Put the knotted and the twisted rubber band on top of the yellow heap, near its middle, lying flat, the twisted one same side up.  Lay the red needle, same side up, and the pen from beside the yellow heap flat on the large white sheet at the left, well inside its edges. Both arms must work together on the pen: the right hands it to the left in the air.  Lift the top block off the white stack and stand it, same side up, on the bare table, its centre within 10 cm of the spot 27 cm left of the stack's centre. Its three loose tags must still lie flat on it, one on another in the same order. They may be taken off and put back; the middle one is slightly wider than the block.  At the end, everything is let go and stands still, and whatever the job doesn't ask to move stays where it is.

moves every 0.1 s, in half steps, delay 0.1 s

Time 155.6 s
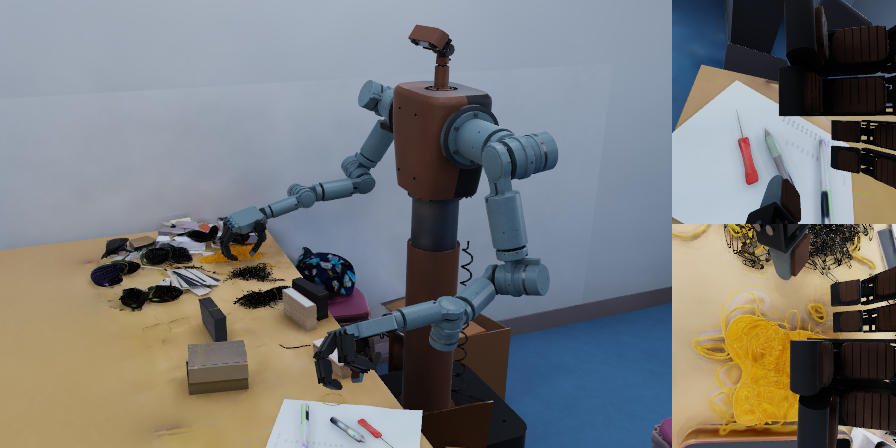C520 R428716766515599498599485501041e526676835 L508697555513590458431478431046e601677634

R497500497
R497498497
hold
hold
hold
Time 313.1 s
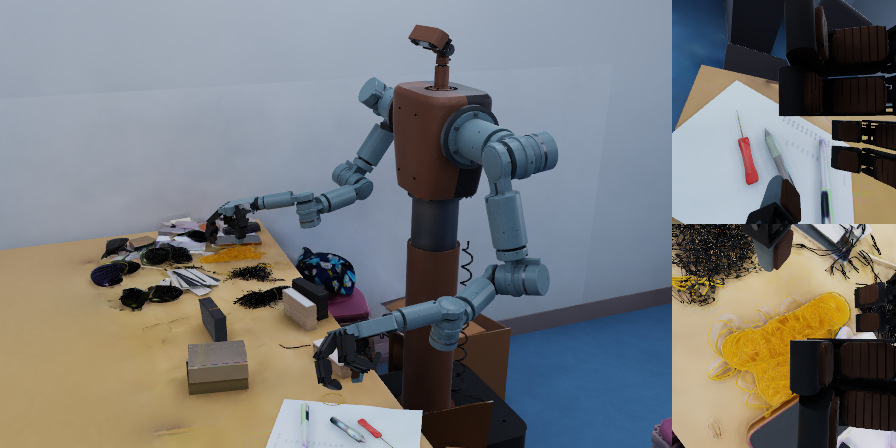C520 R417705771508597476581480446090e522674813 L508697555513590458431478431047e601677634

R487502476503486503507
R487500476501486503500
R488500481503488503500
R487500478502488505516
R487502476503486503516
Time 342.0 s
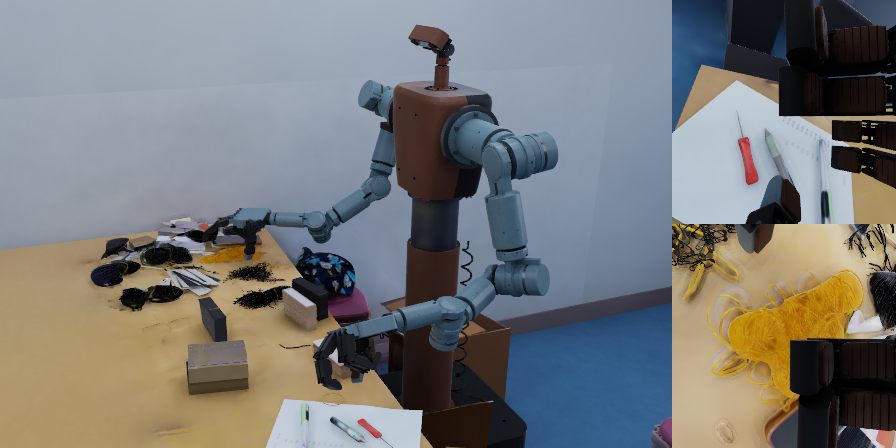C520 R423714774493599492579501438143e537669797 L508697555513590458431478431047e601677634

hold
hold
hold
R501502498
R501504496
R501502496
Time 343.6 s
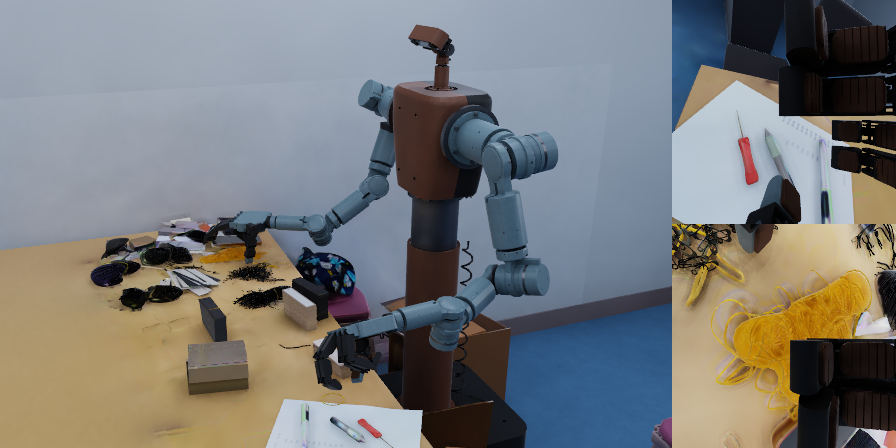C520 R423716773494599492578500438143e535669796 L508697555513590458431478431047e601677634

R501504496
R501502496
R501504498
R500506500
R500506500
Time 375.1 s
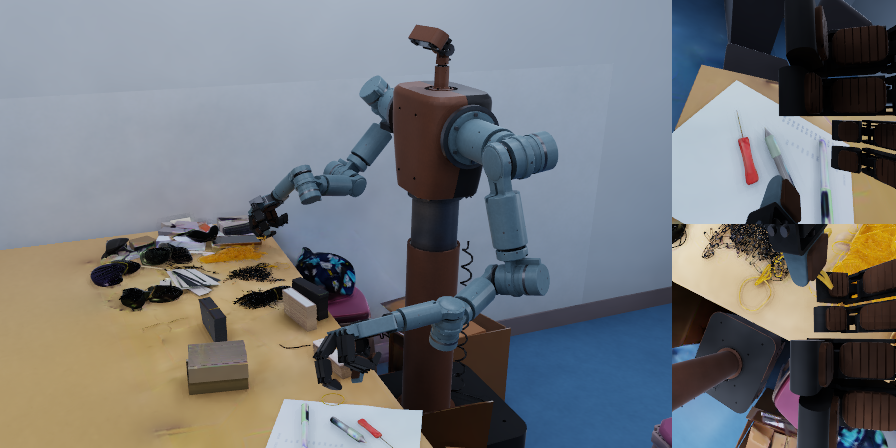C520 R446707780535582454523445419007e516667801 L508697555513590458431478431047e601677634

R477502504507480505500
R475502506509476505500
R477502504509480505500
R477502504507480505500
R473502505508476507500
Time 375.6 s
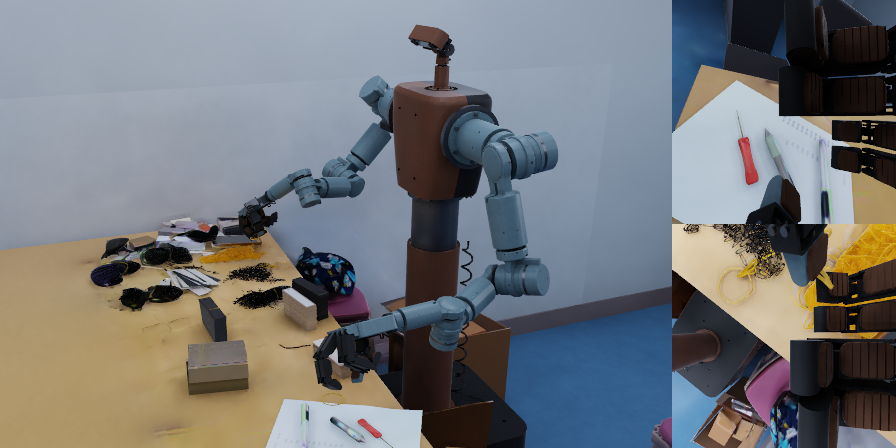C520 R439707781539587470544454423007e515669806 L508697555513590458431478431047e601677634

R476502506508480507500
R477504504507478505500
R473502505509476505500
R478502507509480505500e506506513
R477502504507480505500e508506513
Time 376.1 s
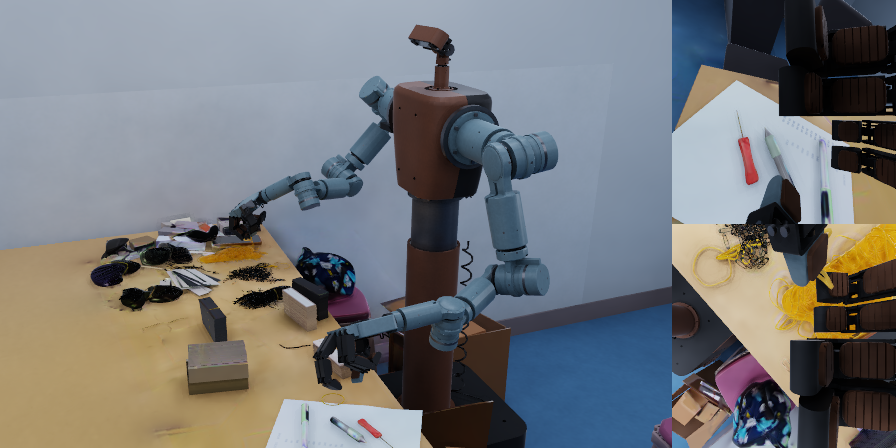C520 R432708782539591487563463431007e514671813 L508697555513590458431478431047e601677634

R475504504507478505500
R477502504507480505500
R476502506509478505500
R475502506508476507500
R478502507506480506500e507504517
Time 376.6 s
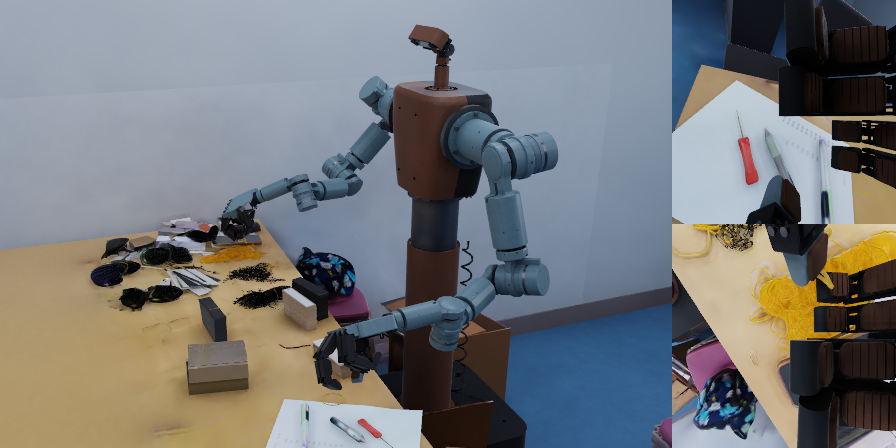C520 R425708783535594501578471444007e514672818 L508697555513590458431478431047e601677634

R478502507507480505500e507504511
R480504503507480505500
R480504503507482505500
R485502505506488502500
R488504504503490503500
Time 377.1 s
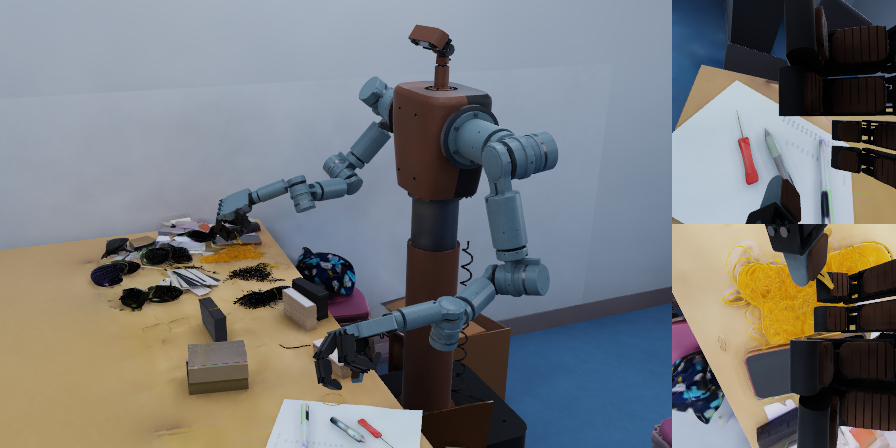C520 R421709784531594513587477456007e514673823 L508697555513590458431478431047e601677634

R486506503501490503500e509502499
R485506505501492503500e509502493
R489506500501492503500
R490506503504492501500
R490504503502494501500
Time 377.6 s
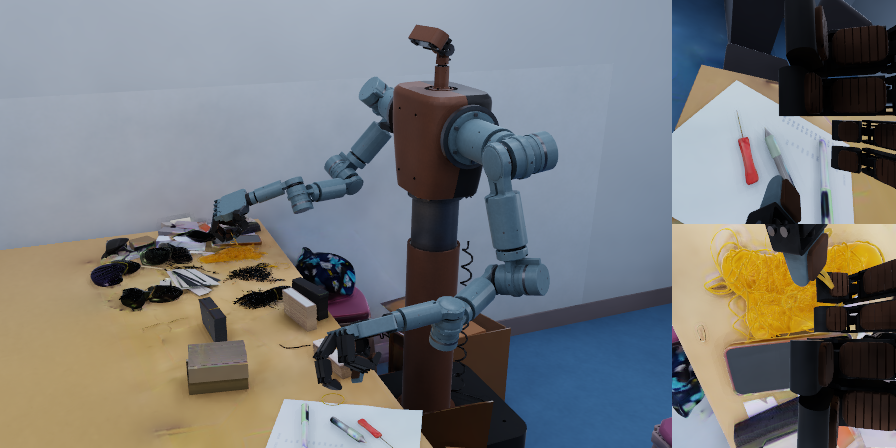C520 R417710785527595517591480464007e515673824 L508697555513590458431478431047e601677634

R494502500
R496502501499498502500e508502490
R493504502499496502500e510502489
R496508501
R496506501500496500500
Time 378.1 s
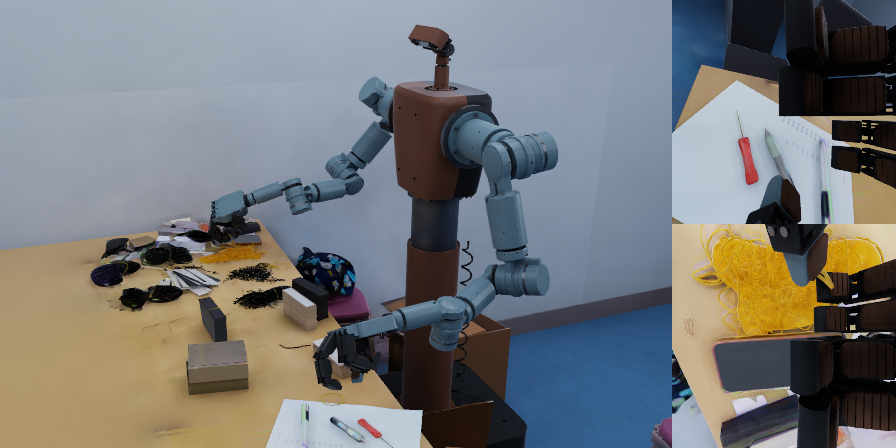C520 R415711785525595519593482467007e515673824 L508697555513590458431478431047e601677634

R496504501
R495502502
R496502501502498501500
R496502501e508502490
R496502501499498502500e510502489
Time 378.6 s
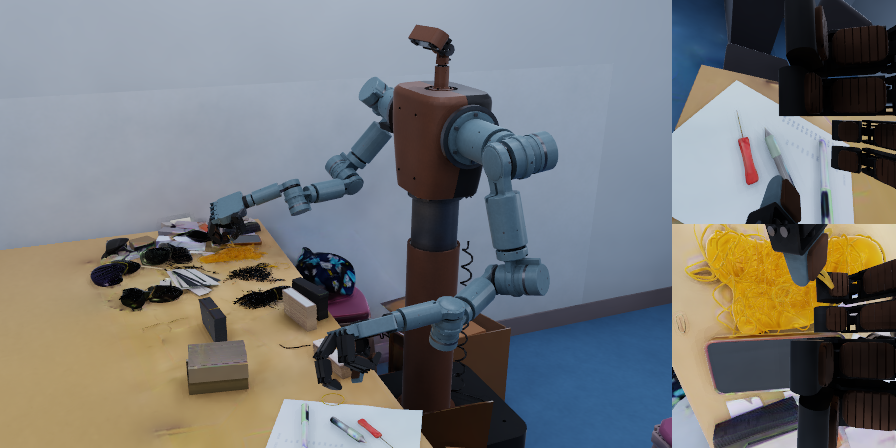C520 R414712785524595521594483469007e515673824 L508697555513590458431478431047e601677634

R496504501
R497504503500496500500
R497502501
R496502501
R496502501502498501500
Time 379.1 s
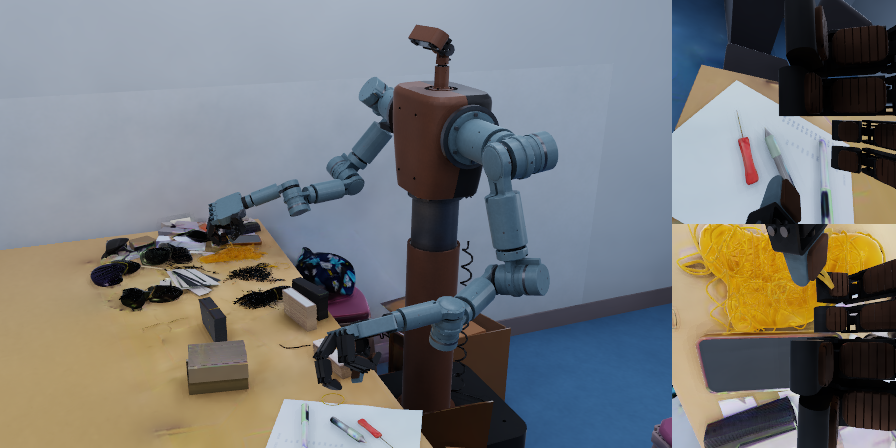C520 R413713785524595520594483471007e516673823 L508697555513590458431478431047e601677634

R496502501e505500491
R496502501499498502500e508500490
R498502499
hold
hold
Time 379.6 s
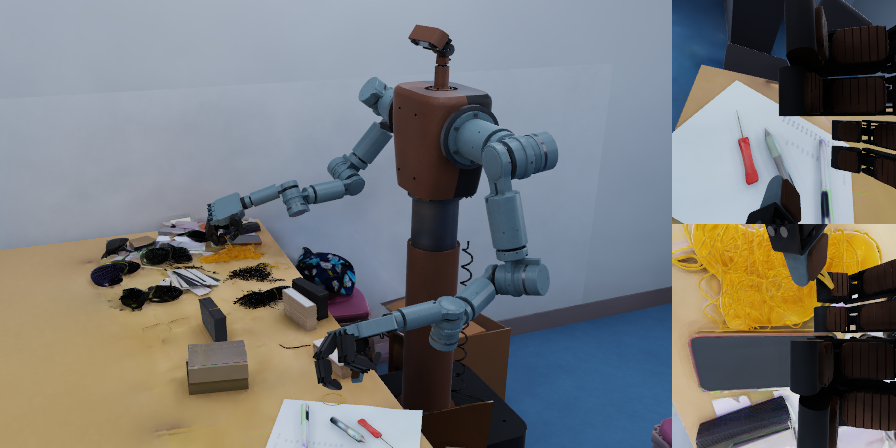C520 R412713785522595521595484473007e516673822 L508697555513590458431478431047e601677634

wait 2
R500502500
R500504500
R499506502
R501506503
R501504503
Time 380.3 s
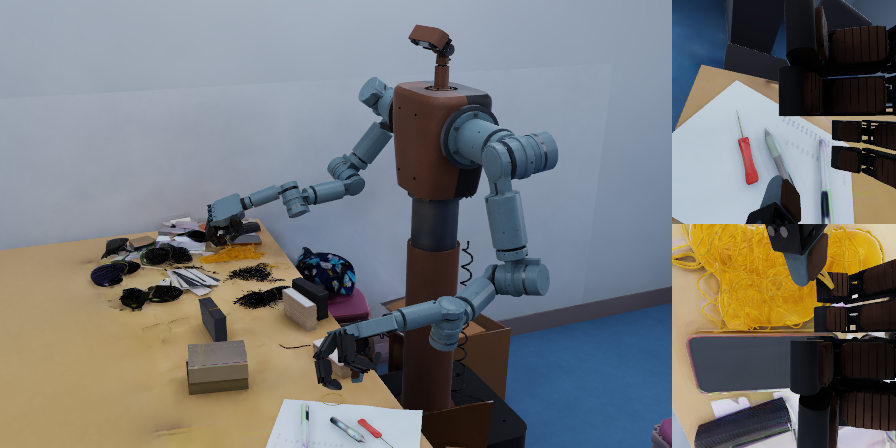C520 R412714785522595521595484473007e516673822 L508697555513590458431478431047e601677634

R500504500
R500504500
R500504500
R500506500e505500487
R500506500e507500488
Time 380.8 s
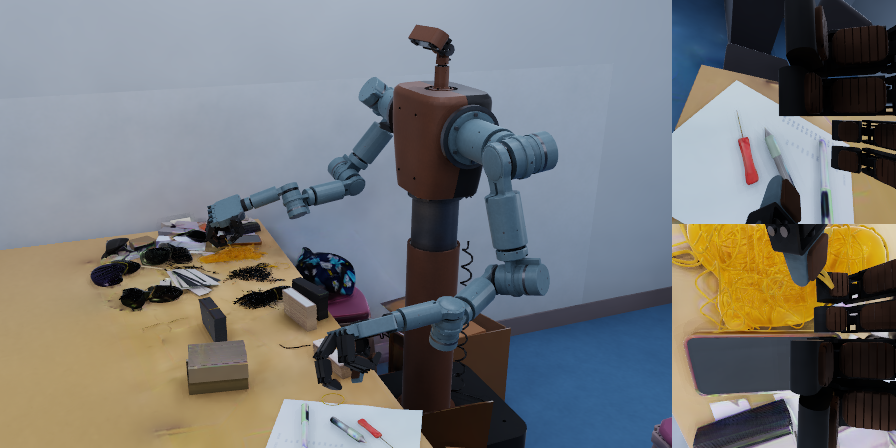C520 R412715786522595521595484473007e517673822 L508697555513590458431478431047e601677634

R501504498
R500504500
R500506500
R500506500
R500504500
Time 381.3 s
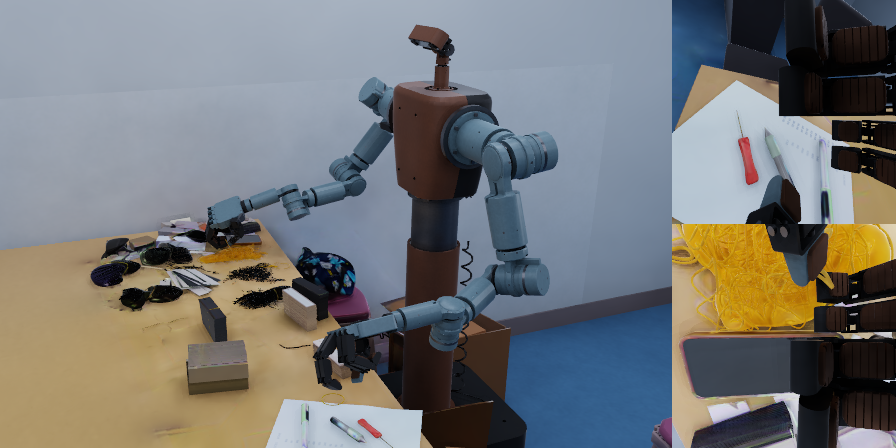C520 R412716786522595521595484473007e517673821 L508697555513590458431478431047e601677634

R500504500
R500506500
hold
hold
hold
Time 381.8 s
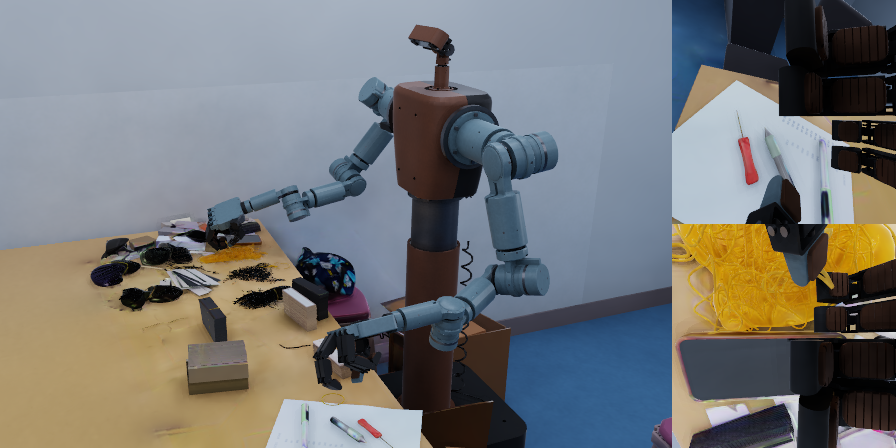C520 R412717786522595521595484473007e517673821 L508697555513590458431478431047e601677634

hold
R501498498500500500507
R501494498500500500507
R500494500500500500511
R500494500500500500509
R500494500500500500511
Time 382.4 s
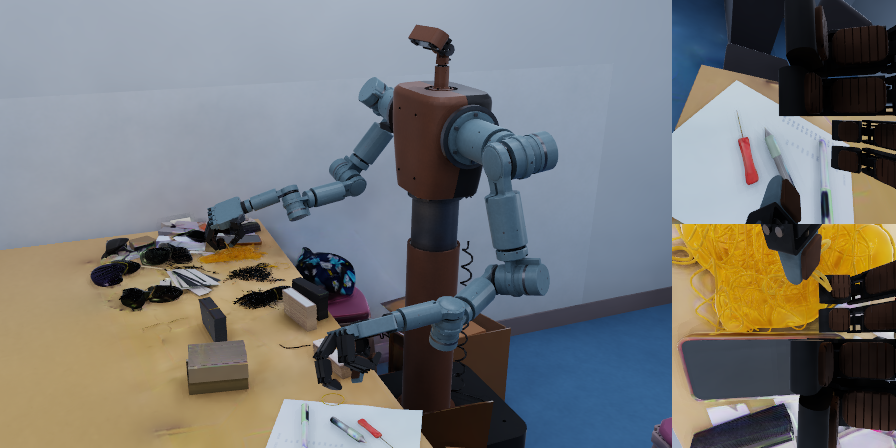C520 R412716786522595521595484473018e517673821 L508697555513590458431478431047e601677634

R500494500500500500508
R500494500500500500511
R500494500500500500509
R500494500500500500511
R500494500500500500508
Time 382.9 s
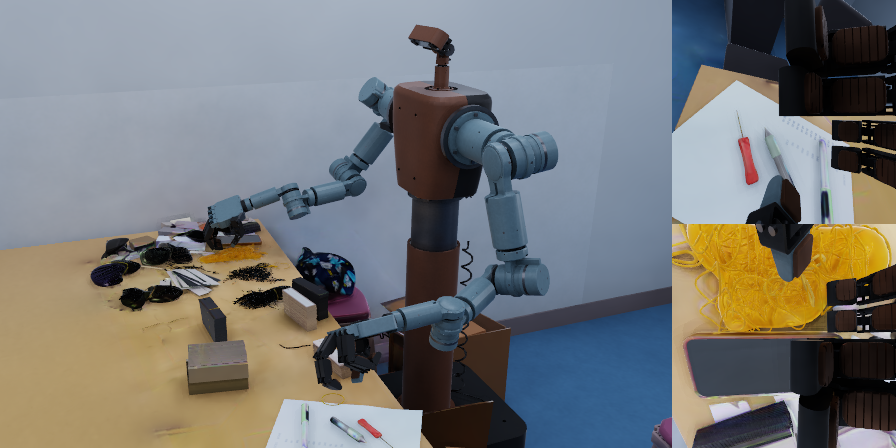C520 R412715785522595521595484473037e517673821 L508697555513590458431478431047e601677634

hold
hold
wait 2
R504468499500500500507
R510438497498502499507
R521436489493506502525
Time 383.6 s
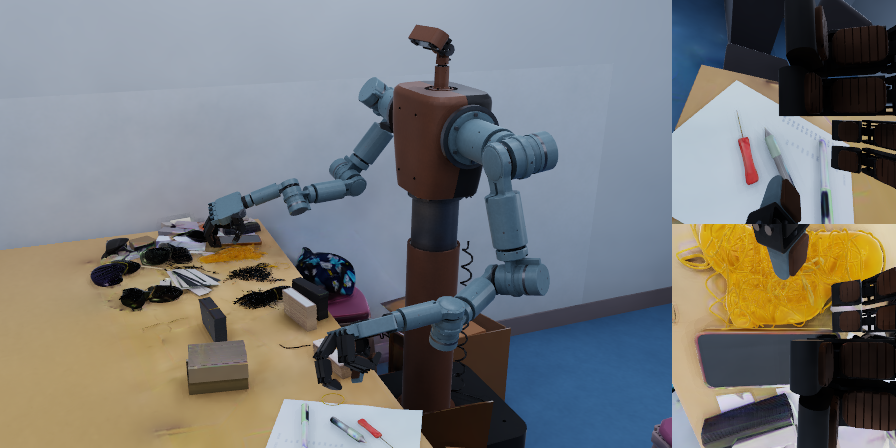C520 R414708785523595521595483473044e518673820 L508697555513590458431478431047e601677634

R532444488492512504523
R541448487490516505535
R547452483490516505528e529508491
R548454485490516505538e527506491
R545452487490516505528
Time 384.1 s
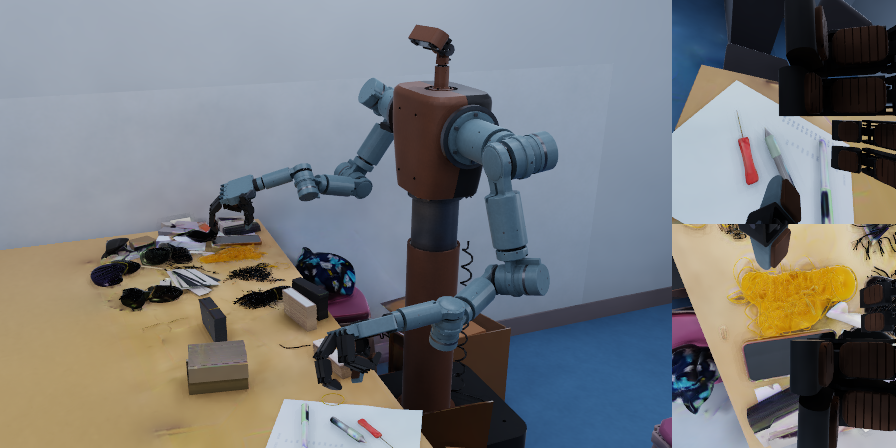C520 R424694783520597510591485461106e523675817 L508697555513590458431478431047e601677634

R527474491495508502512
R506494496
R503500499
hold
hold
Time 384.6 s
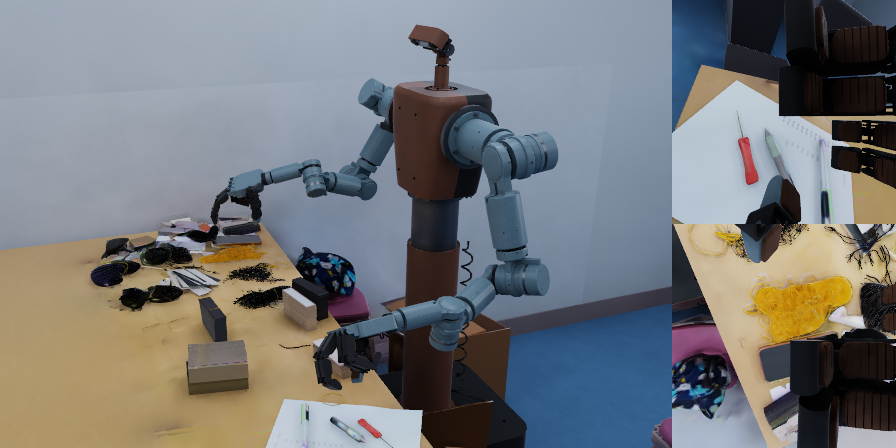C520 R428690781520598507589485458117e526675815 L508697555513590458431478431047e601677634

hold
hold
hold
hold
hold
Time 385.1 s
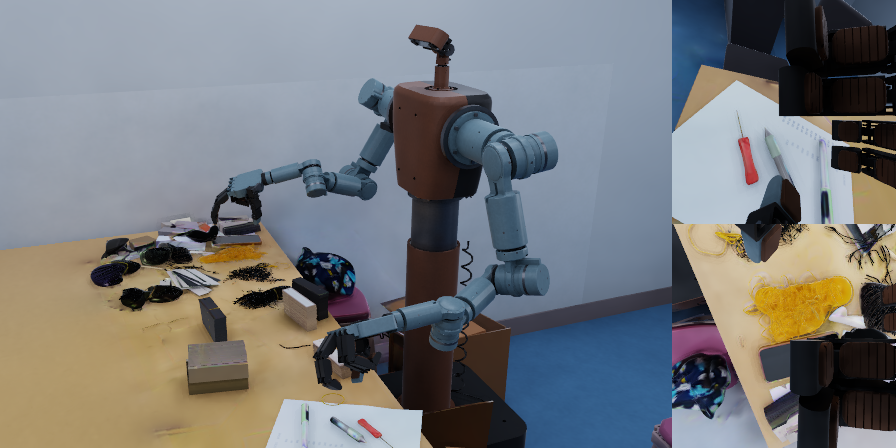C520 R428690781520598507589485458117e526675815 L508697555513590458431478431047e601677634

hold
hold
hold
hold
hold
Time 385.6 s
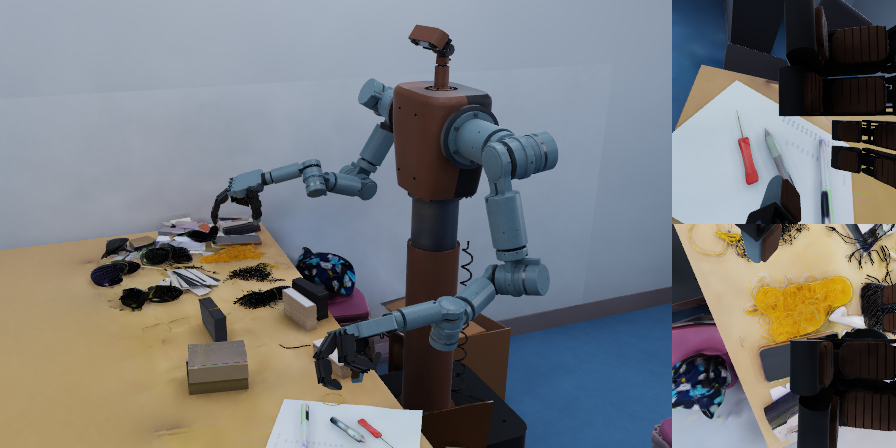C520 R428690781520598507589485458117e526675815 L508697555513590458431478431047e601677634

done
